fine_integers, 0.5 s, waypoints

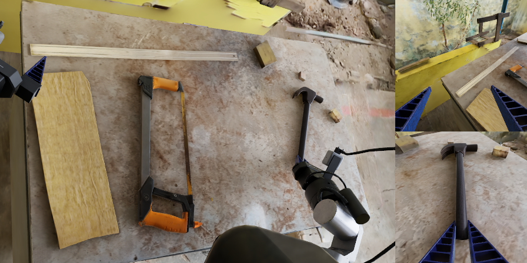R 529 -509 13, 83 -7 -56, -9 -100 1, 21. L 438 313 204, 92 -27 -27, -28 -96 -1, 103. Camera 66 238 861, 42 -38 -83, 15 -87 47
52911,-50937,1290,27287,-1131,14581,2107,43811,31264,20446,23503,-3487,17907,10340

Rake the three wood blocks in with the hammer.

53677,-51271,1717,27114,-1479,14626,0,43811,31264,20446,23503,-3487,17907,10340
